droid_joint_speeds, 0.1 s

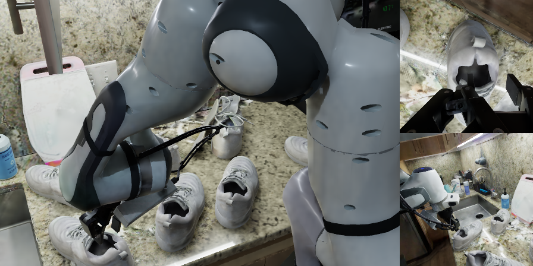R joints 60 9 -48 -149 36 165 -22, 474 65 138, 18 9 -98, -2 100 9, 45. Camera -130 476 883, 53 -63 -57, -77 -64 0

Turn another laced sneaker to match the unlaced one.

[-0.02, 0.14, 0.14, 0.08, 0.05, 0.06, -0.03, 0.49]
